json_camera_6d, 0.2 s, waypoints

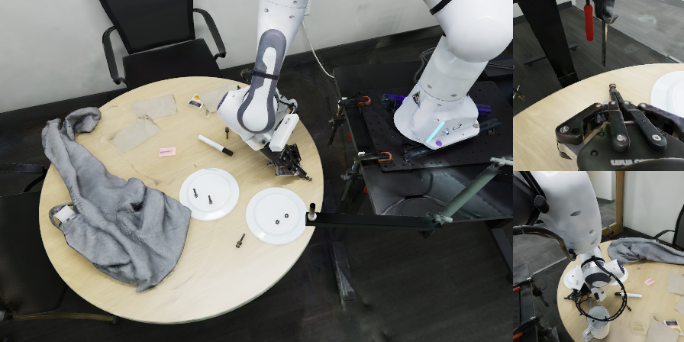R 146 9 1063, 72 61 34, -42 77 -48, 5. Camera 925, 0 -53 -85
{"arm": {"position": [0.146, 0.009, 1.063], "rotation": [0.553, -0.201, -0.809, -0.424, 0.767, -0.481], "gripper": 0.005}}

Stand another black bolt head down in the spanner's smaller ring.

{"arm": {"position": [0.143, -0.010, 1.035], "rotation": [0.576, -0.159, -0.801, -0.446, 0.761, -0.472], "gripper": 0.000}}
